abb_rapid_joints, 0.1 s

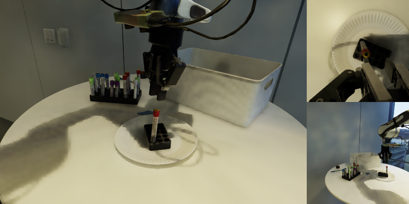R joints -6 -19 -18 -129 -6 104 13, 374 -190 147, -13 6 -99, 57 82 -2, 30. Camera -57 -355 346, 83 34 -44, 39 -92 3
MoveAbsJ [-6.3,-19.2,-18.1,-129.1,-6.4,103.6,13.1], vmax, fine, tool0;
g_MoveTo 30.3;

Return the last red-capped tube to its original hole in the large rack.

MoveAbsJ [-7.0,-21.0,-17.9,-131.6,-8.6,104.5,13.6], vmax, fine, tool0;
g_MoveTo 29.7;
